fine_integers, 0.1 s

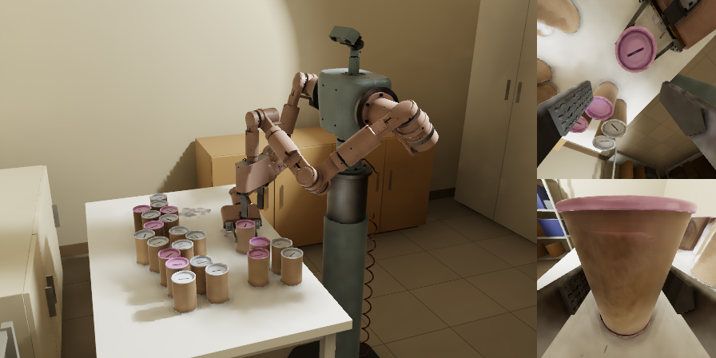R 440 50 54, 17 97 -18, 99 -17 1, 70. L 426 94 182, 0 0 -100, -82 -57 0, 82. Camera 935 1683 905, -32 -88 -34, -94 34 0
44044,5025,5393,-14706,-12519,-12445,6997,42626,9429,18156,27836,-14516,88,8190

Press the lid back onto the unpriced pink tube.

43887,4892,4917,-14760,-12513,-12369,5955,42136,11612,19071,27791,-14519,95,8197
